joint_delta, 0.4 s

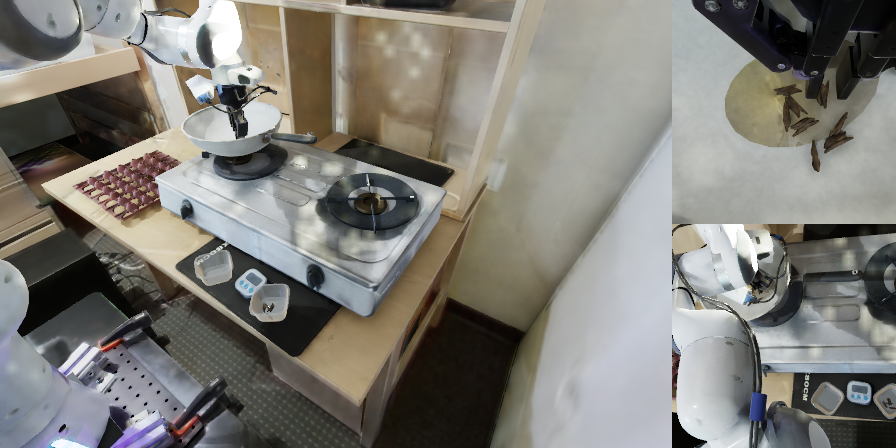R joints 35 41 -17 -79 13 116 42, 666 279 167, -4 1 -100, -46 -89 1, 18. Camera 101 -466 624, 61 44 -65, 58 -81 -1

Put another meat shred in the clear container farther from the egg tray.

R499502499500498500499499
